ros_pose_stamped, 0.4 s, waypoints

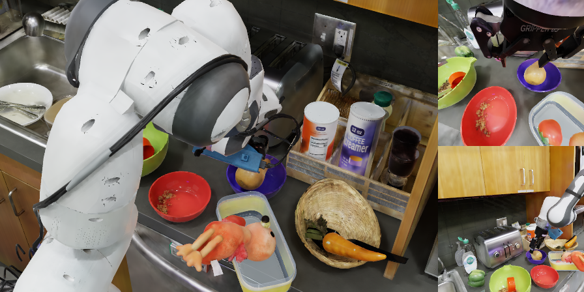R 479 180 103, 21 27 -94, 48 -86 -14, 86. Camera -175 -479 978, 50 54 -68, 73 -68 0
pose: {position: {x: 0.4791, y: 0.1802, z: 0.1027}, orientation: {x: -0.956, y: -0.238, z: -0.136, w: 0.106}}
gripper: {position: 0.0865}

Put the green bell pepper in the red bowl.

pose: {position: {x: 0.4346, y: 0.3432, z: 0.1128}, orientation: {x: -0.897, y: -0.426, z: -0.106, w: 0.054}}
gripper: {position: 0.0870}
